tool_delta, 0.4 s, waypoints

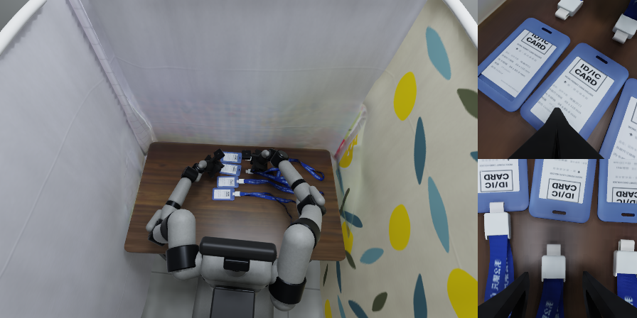R 91 1216 691, -46 89 2, 2 -2 100, 45. L -63 1236 706, 67 65 37, 49 -1 -87, 0. Camera 1264, 2 85 52, 100 -2 0

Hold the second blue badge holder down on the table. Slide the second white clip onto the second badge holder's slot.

R496499500500500501501 L504498499501501501500
